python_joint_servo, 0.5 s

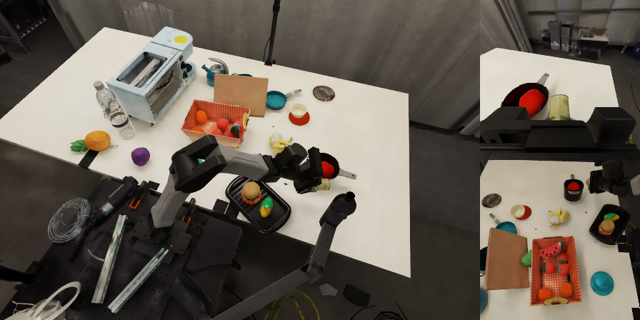R joints -48 121 76 14 19 13, 339 -440 94, 31 -82 -49, -94 -34 -3, 39. Camera -144 -339 918, 51 19 -84, 34 -94 0
arm.servo_j([-0.833, 2.109, 1.326, 0.244, 0.328, 0.226])
arm.gripper.move(0.039)

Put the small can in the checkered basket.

arm.servo_j([-0.845, 2.024, 1.355, 0.106, 0.307, 0.213])
arm.gripper.move(0.034)
